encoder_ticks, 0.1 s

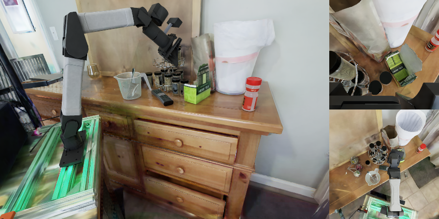R joints 17 110 114 -47 10 13, 481 128 179, 74 5 -68, 2 -100 -5, 50. Camera 207 -587 340, 25 85 -47, 95 -32 -7
2243,3301,3346,1508,2162,2196,50

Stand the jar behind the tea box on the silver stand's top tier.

2256,3372,3421,1444,2211,2237,51
